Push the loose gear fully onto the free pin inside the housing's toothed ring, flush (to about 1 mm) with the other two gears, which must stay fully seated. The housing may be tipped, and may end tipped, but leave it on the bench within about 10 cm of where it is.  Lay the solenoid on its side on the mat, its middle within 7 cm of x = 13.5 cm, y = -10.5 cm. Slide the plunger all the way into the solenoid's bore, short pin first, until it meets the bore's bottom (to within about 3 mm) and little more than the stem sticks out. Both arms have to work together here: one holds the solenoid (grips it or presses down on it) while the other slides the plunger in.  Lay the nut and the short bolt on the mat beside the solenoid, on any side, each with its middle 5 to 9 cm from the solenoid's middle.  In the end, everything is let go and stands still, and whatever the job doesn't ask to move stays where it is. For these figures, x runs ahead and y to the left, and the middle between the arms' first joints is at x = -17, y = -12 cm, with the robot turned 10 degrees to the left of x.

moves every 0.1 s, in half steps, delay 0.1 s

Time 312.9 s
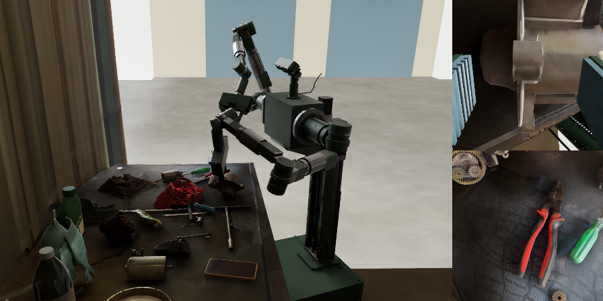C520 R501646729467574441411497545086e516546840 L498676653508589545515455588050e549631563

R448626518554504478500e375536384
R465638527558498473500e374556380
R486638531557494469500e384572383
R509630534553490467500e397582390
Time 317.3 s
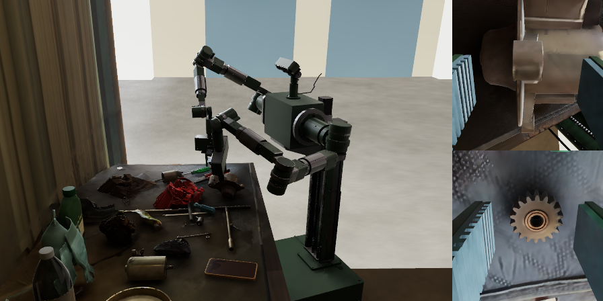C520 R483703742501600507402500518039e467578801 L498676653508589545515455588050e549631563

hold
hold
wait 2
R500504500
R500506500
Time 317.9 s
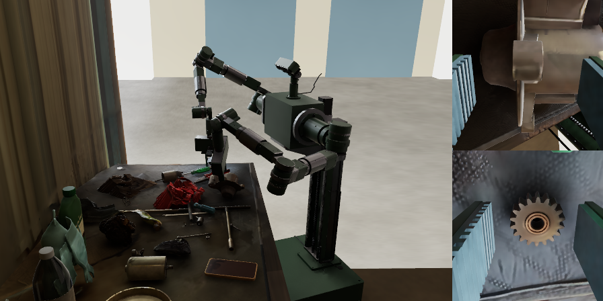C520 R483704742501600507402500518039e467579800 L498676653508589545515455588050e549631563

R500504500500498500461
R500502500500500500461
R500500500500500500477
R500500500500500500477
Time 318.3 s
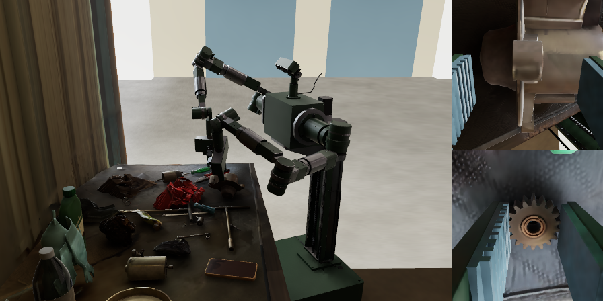C520 R483704742501600507402500518023e467579800 L498676653508589545515455588050e549631563

R500500500500500500477
R500488500
R500476500
R501474502
R500472500
R499482498
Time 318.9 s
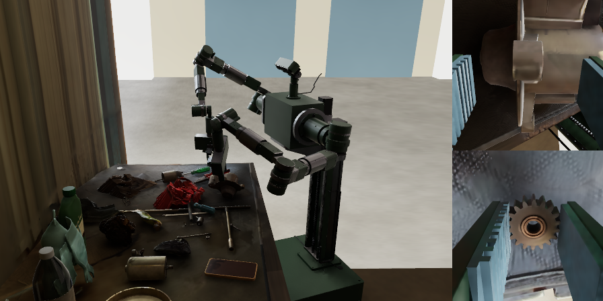C520 R483701743502600507402500518023e468577801 L498676653508589545515455588050e549631563

R500494500
hold
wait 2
R504496489493500501490
R508494478488502501490
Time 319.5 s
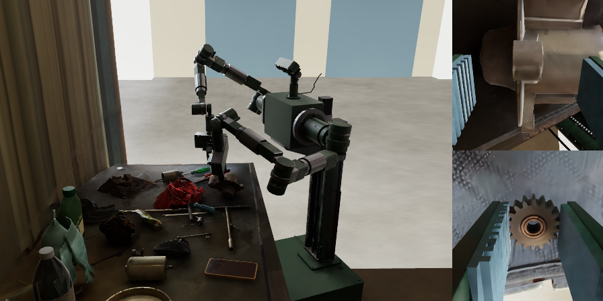C520 R483699743501600507402500518023e468576802 L498676653508589545515455588050e549631563

R510494474487502503490
R510494474486500501490
R510492474486500501490
R510492474487502503490
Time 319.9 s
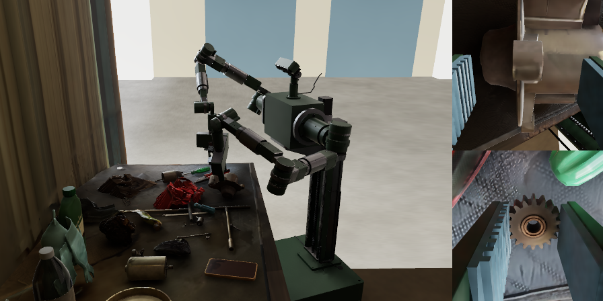C520 R485698737501600496402501519023e469575804 L498676653508589545515455588050e549631563

R509492475487502503490
R509492475486502501490
R512494476486500501490
R512494476487500503490
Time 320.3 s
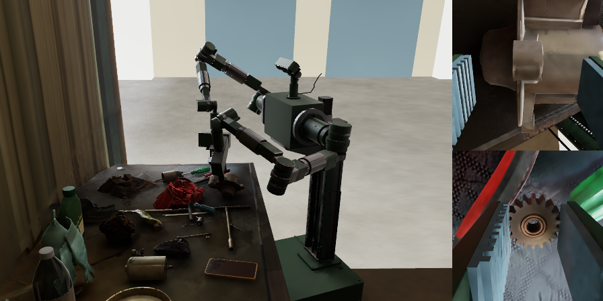C520 R488696731499599485402502520023e470574806 L498676653508589545515455588050e549631563

R506496485493500501490
R506494485493500501490
R510494477488502501490
R512494476487502503490
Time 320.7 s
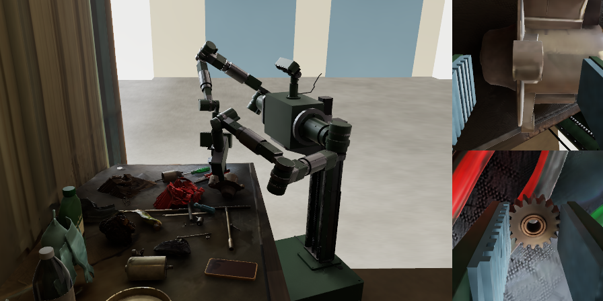C520 R489695727498597478402503521023e471573806 L498676653508589545515455588050e549631563

R512492476487500503490
R509492475488500501490
R505496486493500501490
R507496487493500501490
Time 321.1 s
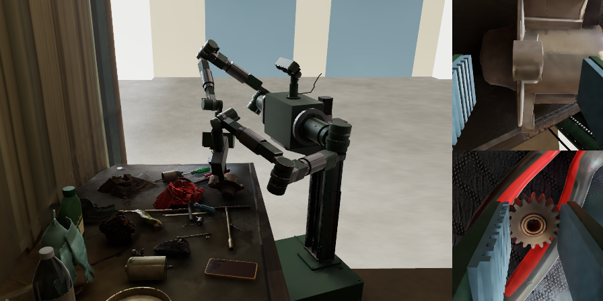C520 R492693722497595469402504521023e473571805 L498676653508589545515455588050e549631563

R511494479488502501490
R510494474486500501490
R510494474487500503490
R512494476487502503490
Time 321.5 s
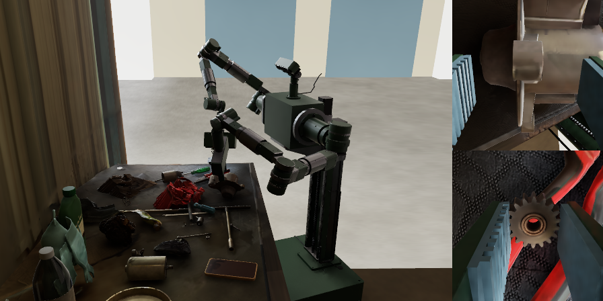C520 R494692717496592460403505522023e474569803 L498676653508589545515455588050e549631563

R507496487493498501490
R506496485493498501490
R510492477488502501490
R512492476487500503490
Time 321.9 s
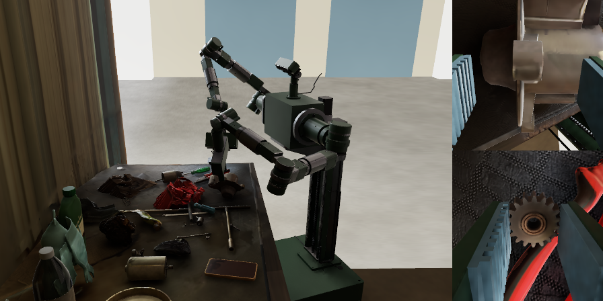C520 R496691712495588453403506522023e477567800 L498676653508589545515455588050e549631563

R510494477487500503490
R512494476487500503490
R506496485492500503490
R508496484493498501490
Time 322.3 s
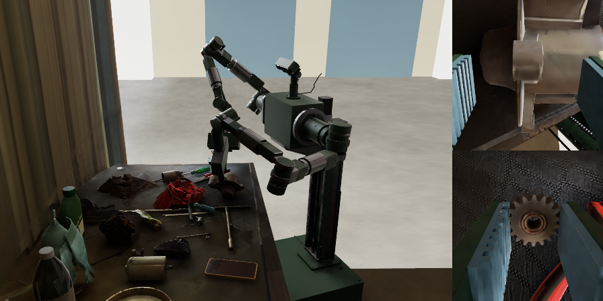C520 R497689708492583445403506523023e478566797 L498676653508589545515455588050e549631563

R508494478488500501490
R512494476487502503490
R513492475486500501490
R513494475487500500490
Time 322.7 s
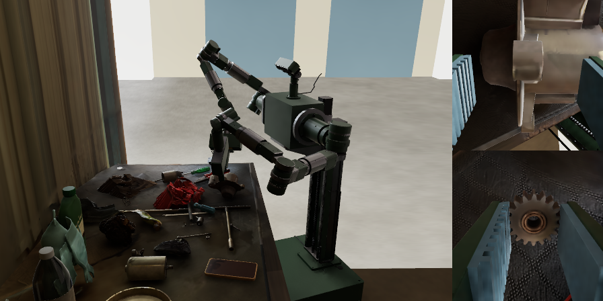C520 R499688703491578438403507523023e473572797 L498676653508589545515455588050e549631563

R506496485493500501490
R506496485491500502490
R508494478488502501490
R513494477487502500490
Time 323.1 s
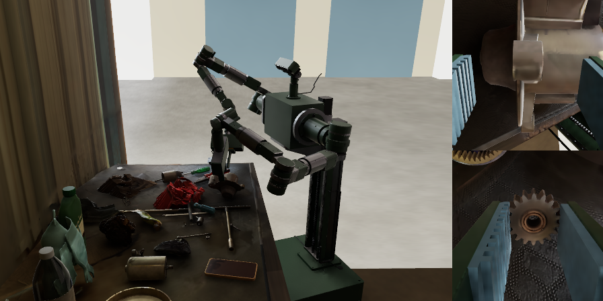C520 R501687699490573432403508523023e467580797 L498676653508589545515455588050e549631563

R513492475486500501490
R513494475487500503490
R506498485493500501490
R508496484492500499490
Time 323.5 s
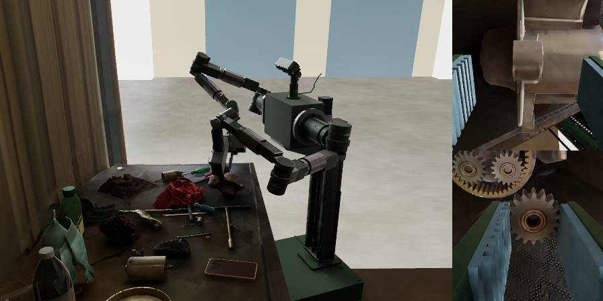C520 R503685694489566426403509523023e463588796 L498676653508589545515455588050e549631563

R508494478487502503490
R511496479487502503490
R512496480487500500490
R509496483488500501490
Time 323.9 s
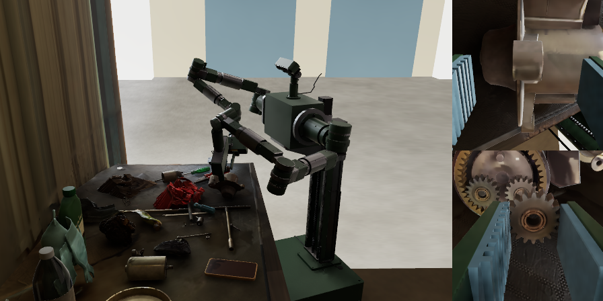C520 R505684689487559420403510523023e459597793 L498676653508589545515455588050e549631563

R506498488493502501490
R506498488494500499490
R505498486
R505500486496500501490
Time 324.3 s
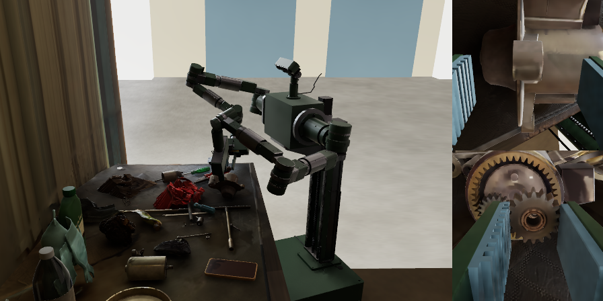C520 R506683687487555417403511522023e457603791 L498676653508589545515455588050e549631563

R505498486
R504500489497500500490
R503498490496500501490
R502500493
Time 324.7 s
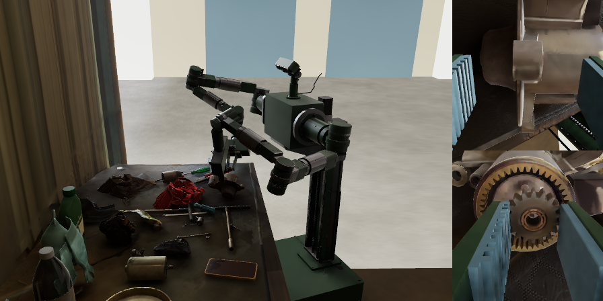C520 R507683684487552416403511522023e457605789 L498676653508589545515455588050e549631563

R502502493
R501502494
R501502494
R502502493
